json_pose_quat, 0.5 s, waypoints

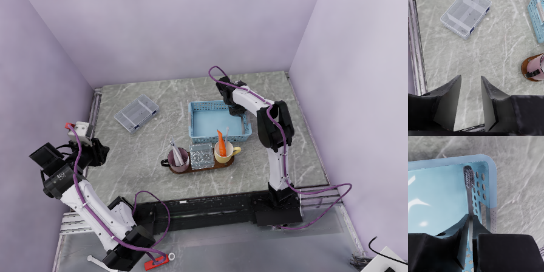R 422 -228 74, 35 -41 -84, -14 -91 38, 8. L 207 347 261, 85 -21 -48, -23 -97 2, 34. Camera -148 -1 940, 47 -3 -88, -10 -100 -2
{"right": {"position": [0.422, -0.228, 0.074], "rotation": [0.206, 0.960, -0.031, 0.188], "gripper": 0.008}, "left": {"position": [0.207, 0.347, 0.261], "rotation": [0.067, 0.854, -0.097, 0.507], "gripper": 0.034}}

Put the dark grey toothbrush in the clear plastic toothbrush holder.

{"right": {"position": [0.421, -0.210, 0.183], "rotation": [0.195, 0.924, -0.048, 0.326], "gripper": 0.000}, "left": {"rotation": [0.068, 0.854, -0.097, 0.506]}}
